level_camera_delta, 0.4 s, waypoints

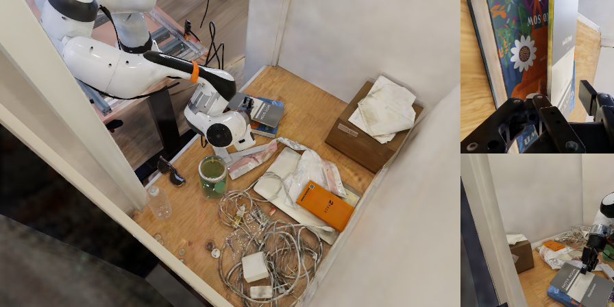R 84 917 655, 30 65 69, 27 -76 60, 40. Camera 997, 2 88 47, 100 -2 0

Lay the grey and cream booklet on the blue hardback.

R489514467491500504505
